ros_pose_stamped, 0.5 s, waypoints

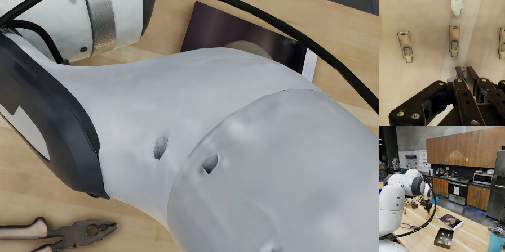R 618 197 13, 1 0 -100, -100 7 -1, 11. Camera 297 206 695, 27 -27 -92, -7 -96 26
pose: {position: {x: 0.6183, y: 0.1974, z: 0.0133}, orientation: {x: -0.681, y: 0.732, z: -0.002, w: 0.003}}
gripper: {position: 0.0112}

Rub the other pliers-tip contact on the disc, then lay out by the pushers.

pose: {position: {x: 0.6312, y: 0.1955, z: 0.0195}, orientation: {x: -0.695, y: 0.719, z: -0.012, w: 0.013}}
gripper: {position: 0.0000}
